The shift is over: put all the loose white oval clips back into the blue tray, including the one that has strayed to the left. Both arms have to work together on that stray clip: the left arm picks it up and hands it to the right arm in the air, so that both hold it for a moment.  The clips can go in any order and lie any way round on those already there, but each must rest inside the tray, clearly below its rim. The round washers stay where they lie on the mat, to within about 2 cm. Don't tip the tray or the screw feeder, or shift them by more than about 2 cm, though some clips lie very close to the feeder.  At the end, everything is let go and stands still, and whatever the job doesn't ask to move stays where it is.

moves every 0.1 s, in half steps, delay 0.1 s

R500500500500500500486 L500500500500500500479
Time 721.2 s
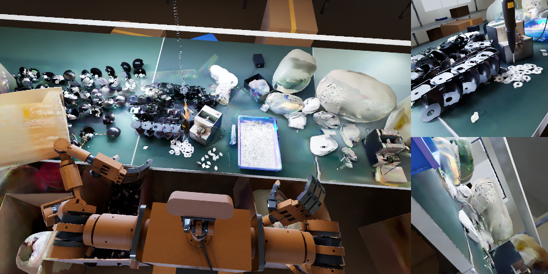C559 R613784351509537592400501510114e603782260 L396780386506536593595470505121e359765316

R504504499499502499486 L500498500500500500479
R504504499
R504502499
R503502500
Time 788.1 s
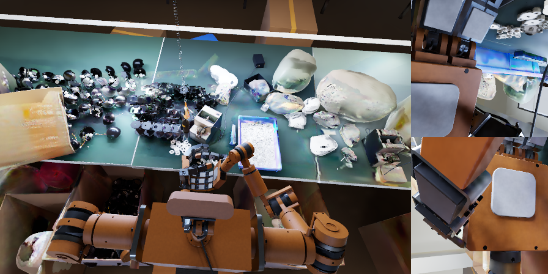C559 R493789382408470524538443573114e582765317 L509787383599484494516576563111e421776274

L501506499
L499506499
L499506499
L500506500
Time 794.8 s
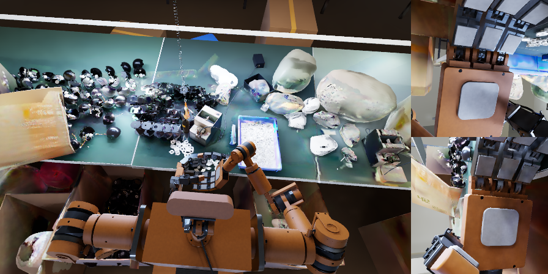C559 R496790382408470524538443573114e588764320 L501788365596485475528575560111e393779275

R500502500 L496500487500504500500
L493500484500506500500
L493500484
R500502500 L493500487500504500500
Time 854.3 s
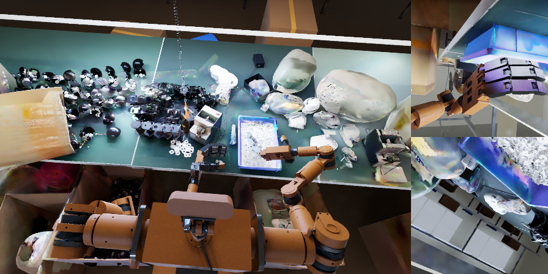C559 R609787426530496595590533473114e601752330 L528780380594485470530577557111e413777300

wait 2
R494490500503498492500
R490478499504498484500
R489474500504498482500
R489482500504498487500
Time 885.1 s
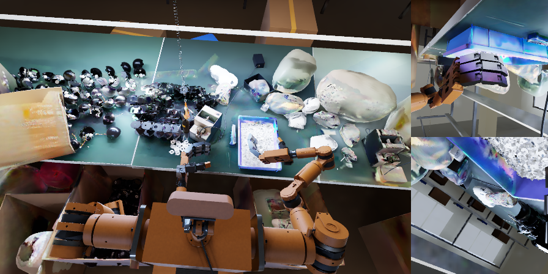C559 R603787422522496597592533481094e601755328 L508775379598485484522576562111e401779295

hold
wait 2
R500500500500500500480
R500500500500500500480
hold
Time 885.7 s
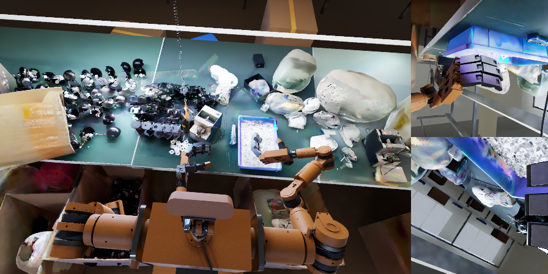C559 R603787422522496598592533481072e601755328 L508775379598485484522576562111e401779295

hold
hold
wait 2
R500500500500500500480
R500500500500500500480
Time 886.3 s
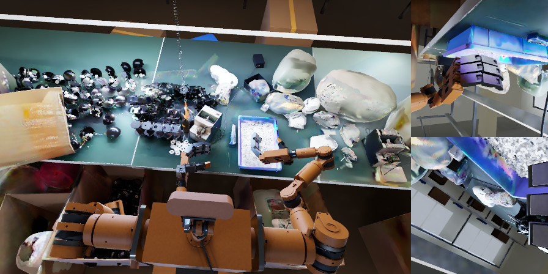C559 R603787422522496598592533481062e601755328 L508775379598485484522576562111e401779295

hold
hold
hold
hold
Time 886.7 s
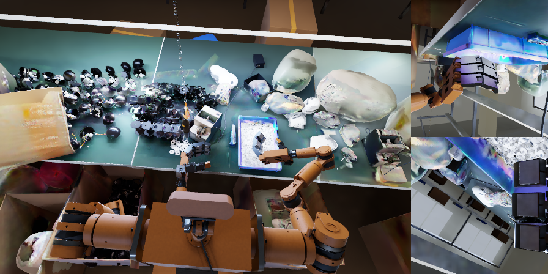C559 R603787422522496598592533481053e601755328 L508775379598485484522576562111e401779295

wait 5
R500500500500500500540
R500500500500500500540
R500500500500500500532
R500500500500500500521
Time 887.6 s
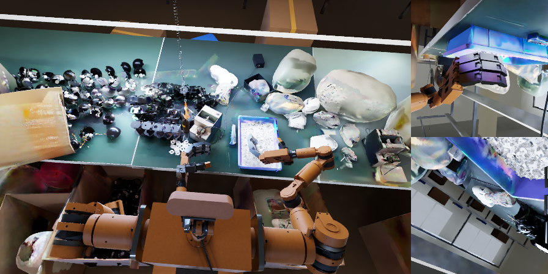C559 R603787422522496598592533481101e601755328 L508775379598485484522576562111e401779295

R500500500500500500506
hold
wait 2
R497488500503500494500
R493478499504500487500
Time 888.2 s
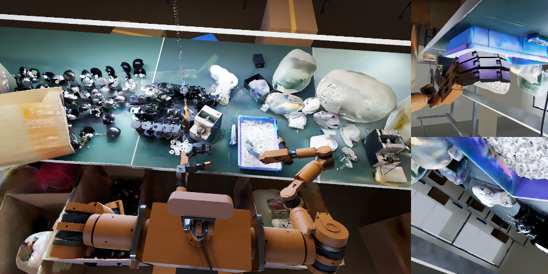C559 R603787422522496598593532481114e600755327 L508776379598485484522576562111e401779295

R489476497504500487500
R489474497504498487500
R492474497504498484500
R496486499503500492500
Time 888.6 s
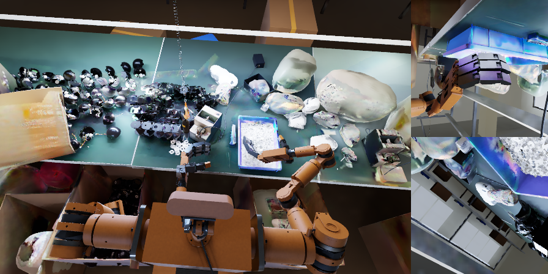C559 R602781421520490597596524482114e596755327 L508776379598485484522576562111e401779295

R494486500503500492500
R492478497504500487500
R490474496504500487500
R490472499503500486500
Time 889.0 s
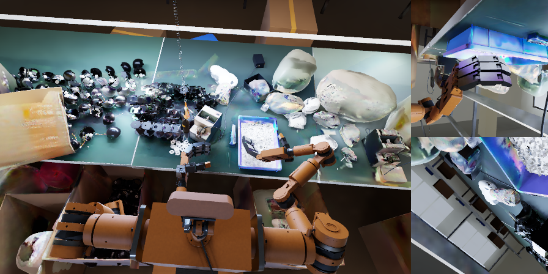C559 R600776421519485597597515483114e593755327 L508776379598485484522576562111e401779295

R490474499504498484500
R493486499503498492500
R494486497503500492500
R494478497504500487500
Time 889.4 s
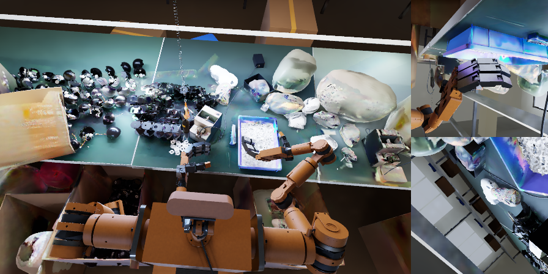C559 R599772421517482597598508484114e590756326 L508776379598485484522576562111e401779295

R492474497506500486500
R492474497506500486500
R490474499503498486500
R493486499501500493500
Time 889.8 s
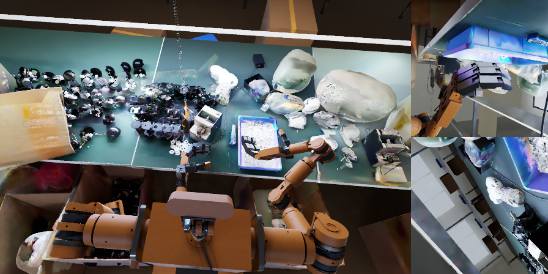C559 R597767420515476596599498484114e588756326 L508776379598485484522576562111e401779295

R496484499503500492500
R493478499504500487500
R492474497504500484500
R490474496504498484500
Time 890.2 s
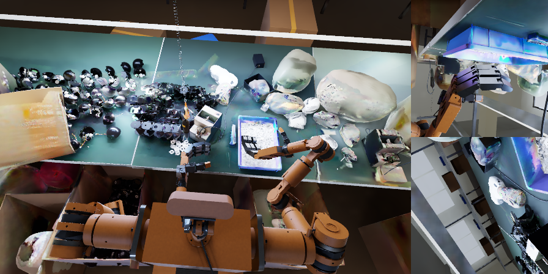C559 R596763420513473595598491484114e586756326 L508776379598485484522576562111e401779295

R492474497506498486500
R494486500503500492500
R497496500e490496501
hold
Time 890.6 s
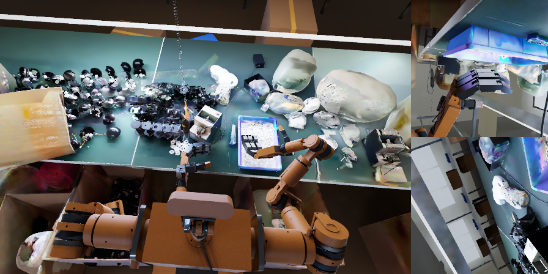C559 R594759419510470595597483485114e585755326 L508776379598485484522576562111e401779295

hold
hold
hold
hold
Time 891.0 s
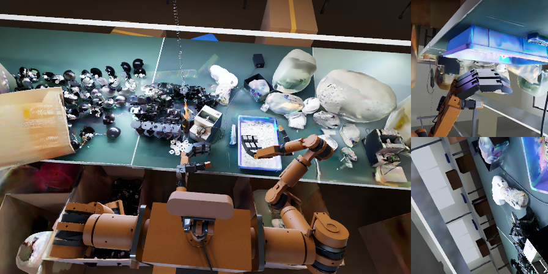C559 R594759419510470595597483485114e584755326 L508776379598485484522576562111e401779295

hold
hold
hold
hold
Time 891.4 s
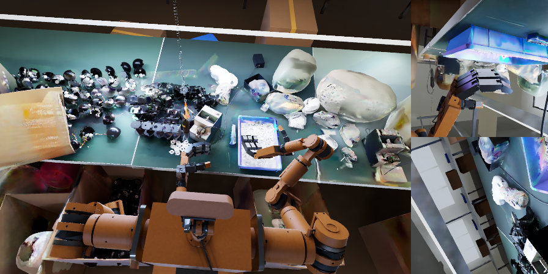C559 R594759419510470595597483485114e584755326 L508776379598485484522576562111e401779295

hold
hold
hold
hold
